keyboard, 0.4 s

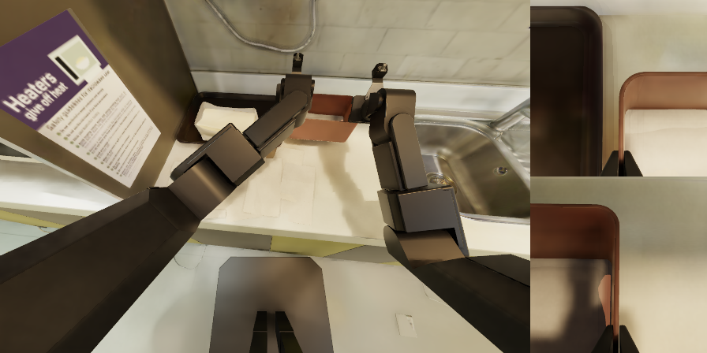R 289 364 437, 8 73 68, 99 -1 -11, 3. L 87 364 487, 9 74 67, 99 -1 -11, 3. Base. Camera 493, 0 87 50, 100 0 0

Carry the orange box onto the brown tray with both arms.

R> a16 f2 w37 x3 L> a17 w36 j1 x3
